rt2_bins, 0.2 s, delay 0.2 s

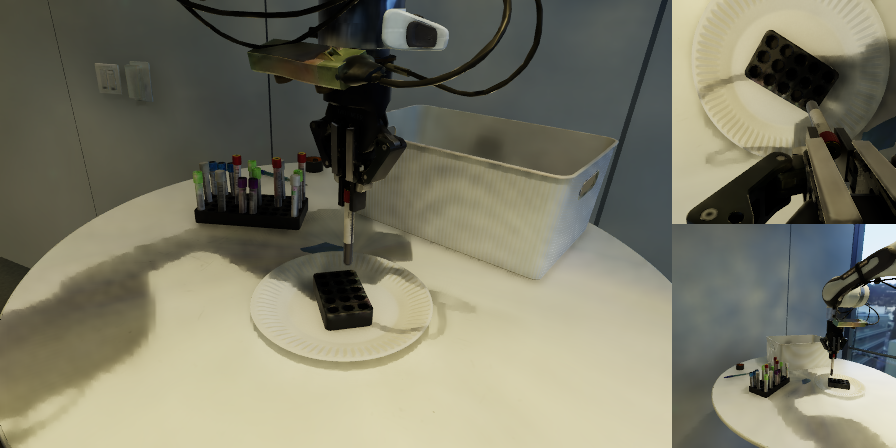R 422 -180 135, 0 0 -100, 42 91 0, 15. Camera -57 -355 346, 83 34 -44, 39 -92 3

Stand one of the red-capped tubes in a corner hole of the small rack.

0 128 128 126 128 128 128 255
